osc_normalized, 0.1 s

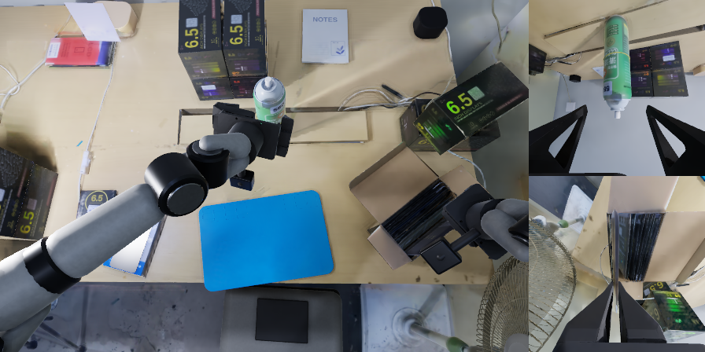R 365 -294 178, 10 -14 -98, 77 64 -1, 7. L 540 77 230, 77 -17 -61, 21 98 0, 89. Camera 267 35 750, 29 5 -96, 6 -100 -4

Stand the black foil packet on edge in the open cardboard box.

[-0.009, 0.008, -0.002, 0.000, 0.000, 0.000, 1.00, 0.000, 0.000, 0.000, 0.000, 0.000, 0.000, -1.00]
